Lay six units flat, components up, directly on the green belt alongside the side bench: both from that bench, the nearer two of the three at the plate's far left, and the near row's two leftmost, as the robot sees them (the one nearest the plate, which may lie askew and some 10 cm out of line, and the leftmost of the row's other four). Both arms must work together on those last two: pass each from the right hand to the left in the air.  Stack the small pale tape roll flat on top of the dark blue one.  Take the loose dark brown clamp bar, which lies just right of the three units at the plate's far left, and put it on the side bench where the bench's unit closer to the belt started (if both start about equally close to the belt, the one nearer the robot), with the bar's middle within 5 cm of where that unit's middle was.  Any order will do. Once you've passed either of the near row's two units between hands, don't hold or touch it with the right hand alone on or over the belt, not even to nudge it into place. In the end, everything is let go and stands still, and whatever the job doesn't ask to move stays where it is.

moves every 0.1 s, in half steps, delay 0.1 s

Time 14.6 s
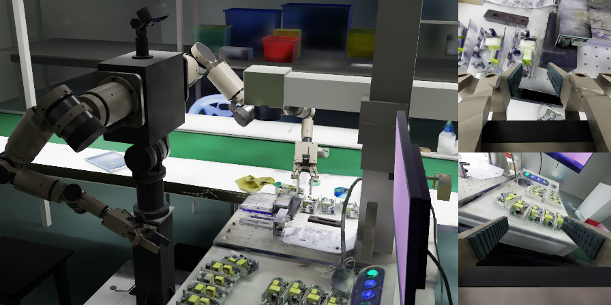C520 R455691574587537467477471407076e328651627 L566701689490577436401500515038e528644785

L498504501
L500506500
hold
hold
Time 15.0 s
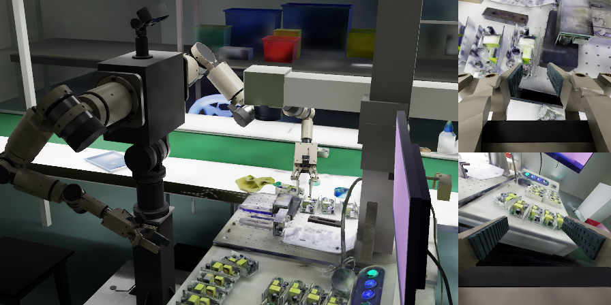C520 R455691574587537467477471407076e328651627 L566702689490577436401500515038e528644785

hold
hold
L500500500500498500462
L500500500500498500462
L500500500500500500474
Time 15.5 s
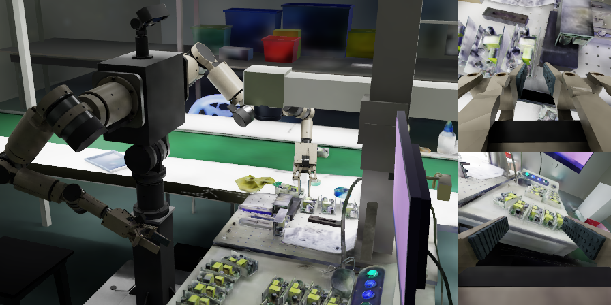C520 R455691574587537467477471407076e328651627 L566702689491576436401500514017e528644785

L500500500500500500493
hold
hold
hold
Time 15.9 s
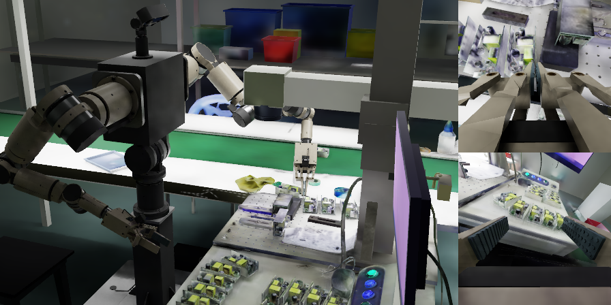C520 R455691574587537467477471407076e328651627 L566702689491576436401500514003e528644785

L500486500
L500472500
L500448500
L500430500
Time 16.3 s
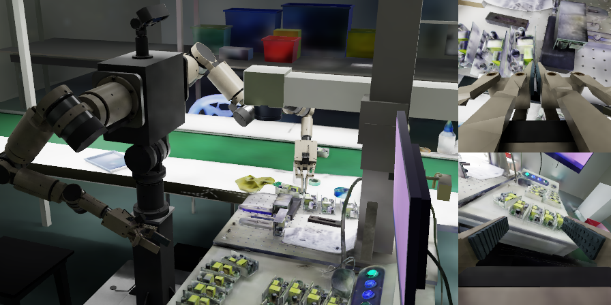C520 R455691574587537467477471407076e328651627 L565698689491577436401500514003e528643786

L511416519499492498498
L519406540499484498498
L527418562499476498498
L535432577499468498498
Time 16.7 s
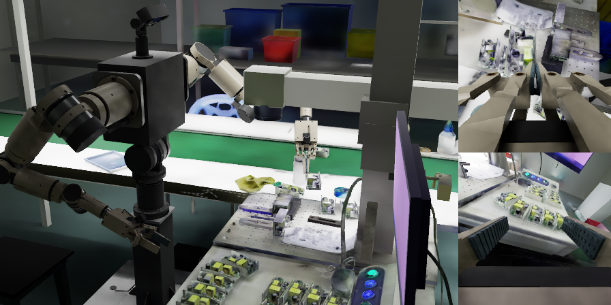C520 R455691574587537467477471407076e328651627 L568680696497576436400500505003e531640792

L521466546500480500498
L506494511
hold
hold
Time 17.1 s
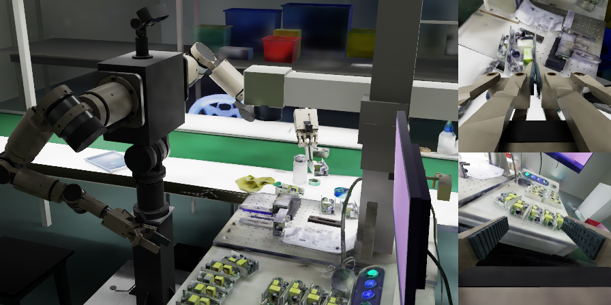C520 R455691574587537467477471407076e328651627 L571674703504576436400500494003e532641800

L519510517499492503498e498506511
L568538562496470508498e489524538
L623574632494444513498e476542573
L655602707497424514498e463550601
L660614778500412513498e449546617
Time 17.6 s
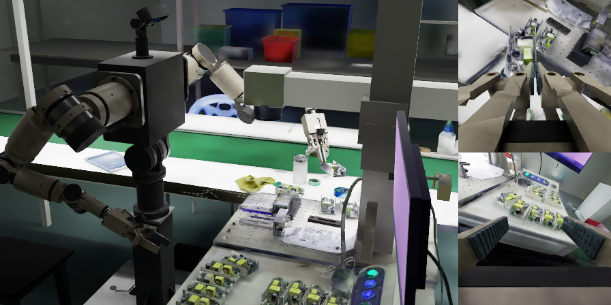C520 R455691574587537467477471407076e328651627 L591684724519575437407493464003e528646810

L588566675502450506498e468524569
L571558698504450500498e463516569
L593564805508426497498e445516599
L548540700508456499498e465506562
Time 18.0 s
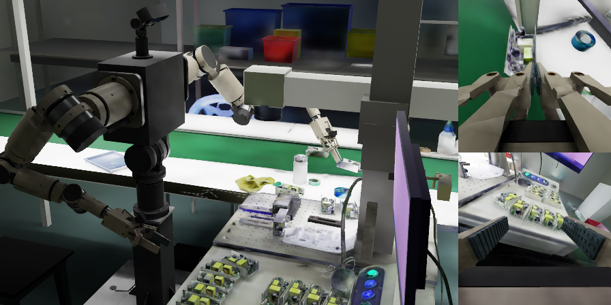C520 R455691574587537467477471407076e328651627 L615701775545577454437492423003e520652829

L529516672509464495498e469500550
L532508714509456490498e461498561
L516504658509470495498e472496545
L505500560504490499498e490496514
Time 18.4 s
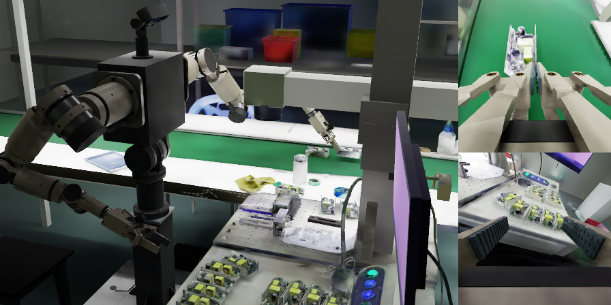C520 R455691574587537467477471407076e328651627 L622705817559577475463499407003e512653841

L502500510
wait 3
L500502500
L498506501
L498506501
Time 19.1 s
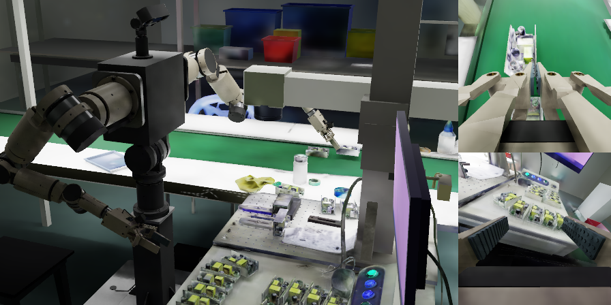C520 R455691574587537467477471407076e328651627 L622705821560577478465500406003e511652843

L500506500
L500506500
L500506500
L500504500
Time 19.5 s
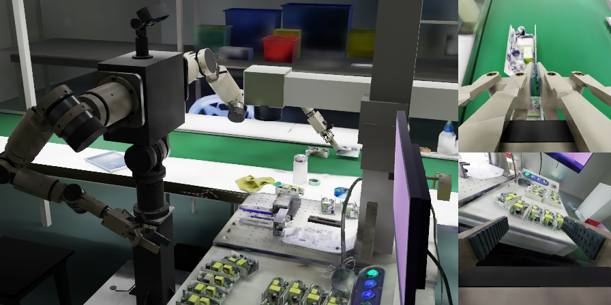C520 R455691574587537467477471407076e328651627 L622706821560577478465500406003e511653843

L500504500
L500506500
L500506500
L500504500
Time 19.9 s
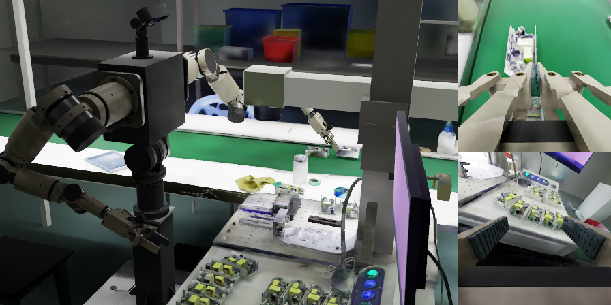C520 R455691574587537467477471407076e328651627 L622707821560577478465500406003e511653843

L500504500
L499506498
L499506498
L500506500
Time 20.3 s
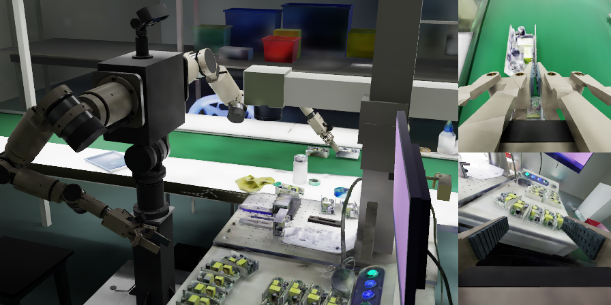C520 R455691574587537467477471407076e328651627 L622708821560577478465500406003e510654842

L500504500502498499498
hold
hold
hold
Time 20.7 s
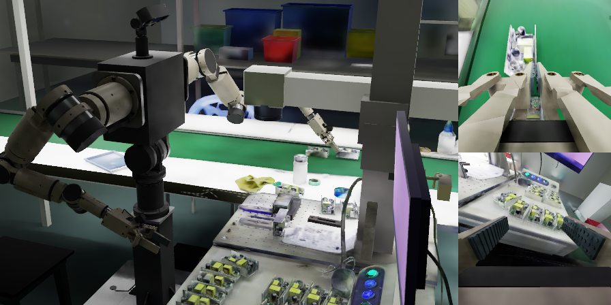C520 R455691574587537467477471407076e328651627 L622709821561577479466501406003e510654842

hold
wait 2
L500500500500500500540
L500498500500500500540
L500486500500500500539
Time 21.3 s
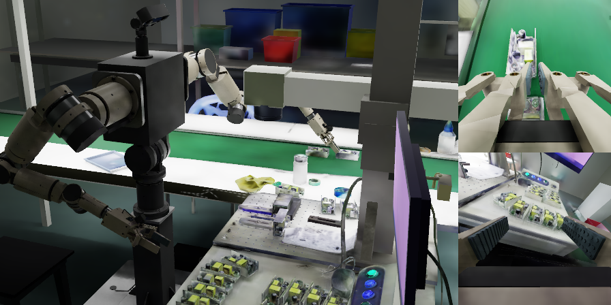C520 R455691574587537467477471407076e328651627 L622709821561577479466501406020e510654842

L499474498498500501520
L499450498498500501507
L500430500
L495414481499508498500
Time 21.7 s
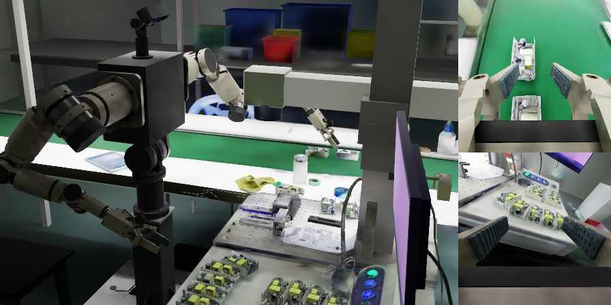C520 R455691574587537467477471407076e328651627 L622699821560577478466500406049e512651844

L489406459499516498500
L493444475501510497500
L500484496
hold
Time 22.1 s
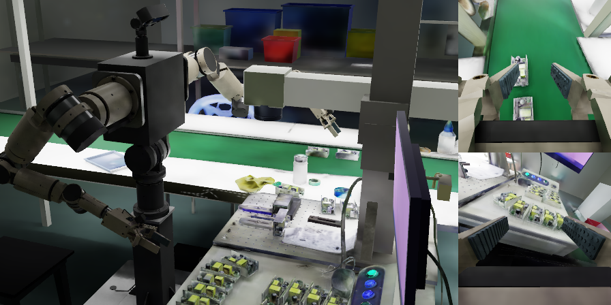C520 R455691574587537467477471407076e328651627 L620687816559576474460500409049e514647845

hold
L499510479499504503500e504502492
L492534426496514506500e513512472
L484556357494528507500e520526444
L470566291492540507500e529530417
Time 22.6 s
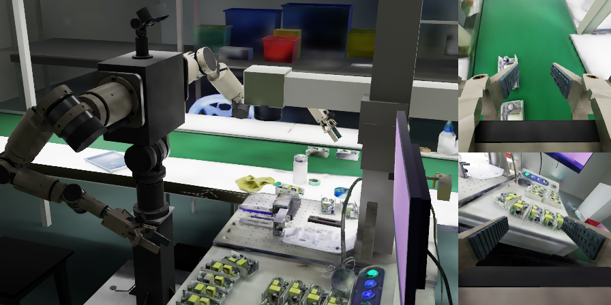C520 R455691574587537467477471407076e328651627 L619692804555577468452497412049e515649840

L451560239491550505500e534528396
L430540204491558503500e535520376
L408514191491562499500e533508364
L392486201493564492500e525494365
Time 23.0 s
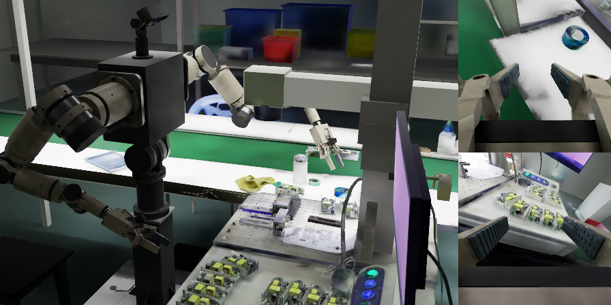C520 R455691574587537467477471407076e328651627 L607703747535576445422491438049e522654818

L382468232495560487500e517484372
L387456279494552485500e509480390
L407460338497540486500e504480418
L443472408498524490500e501486451
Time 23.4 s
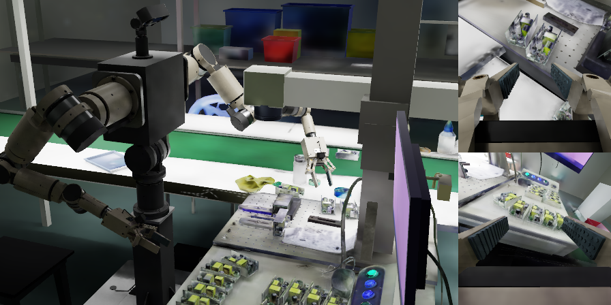C520 R455691574587537467477471407076e328651627 L583697694516572432403497475049e525651794

L479488467499508496500e500494483
L498498494
hold
hold
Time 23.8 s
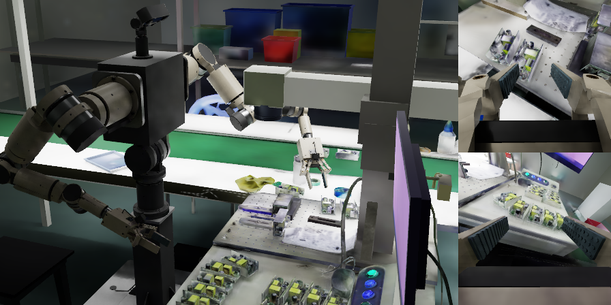C520 R455691574587537467477471407076e328651627 L578695686513571430402500481049e525650788

hold
L500506500500504500493
L502512499500506500493
L504510499500504500495
L502508499
L502508499500504500500
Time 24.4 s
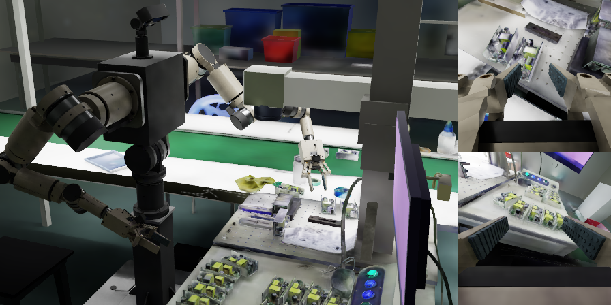C520 R455691574587537467477471407076e328651627 L579697686511571430401500484043e526649788

L502510499
L502506499
L499506498
L500506500
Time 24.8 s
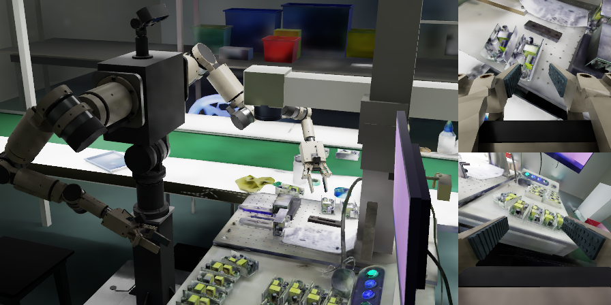C520 R455691574587537467477471407076e328651627 L579698686510571430401500486043e526648787

L500506500
L500508500
L498506501
L498506501
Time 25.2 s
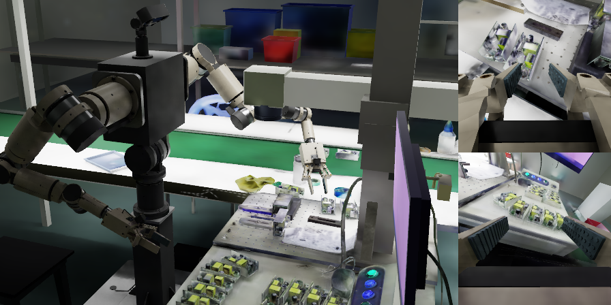C520 R455691574587537467477471407076e328651627 L579700686510571430401500486043e526648787

L500504500
L500504500
L500504500
L500506500
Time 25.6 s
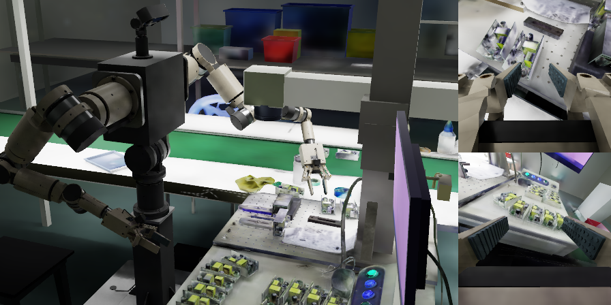C520 R455691574587537467477471407076e328651627 L579700686510571430401500486043e525649787

L500506500
L500504500
L500504500
L499506498
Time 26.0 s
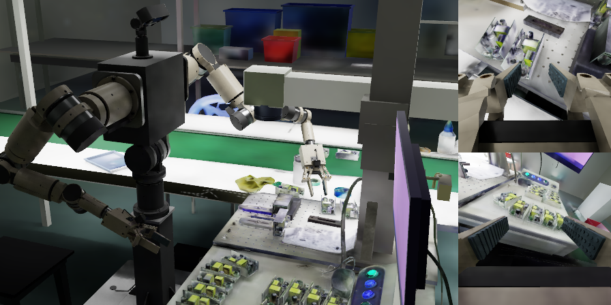C520 R455691574587537467477471407076e328651627 L579701686510571430401500486043e525649787

L497506499
hold
hold
hold
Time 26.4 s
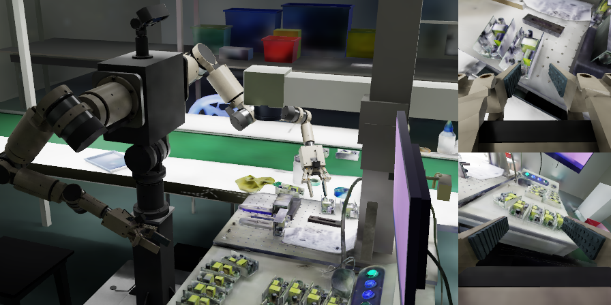C520 R455691574587537467477471407076e328651627 L579702686510571430401500486043e525649787

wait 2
L501500502500502500460
L500500500500502500460
L502500499500500500469
L500500500500500500488
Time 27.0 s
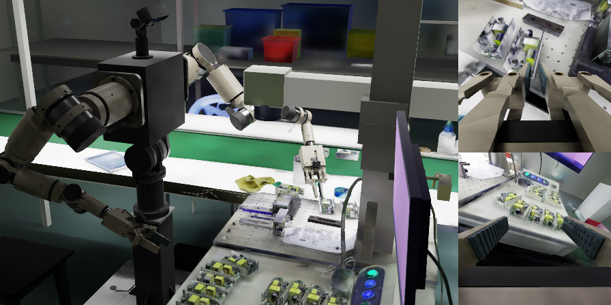C520 R455691574587537467477471407076e328651627 L579702686510571430401500486008e525649787

hold
hold
hold
L500486500
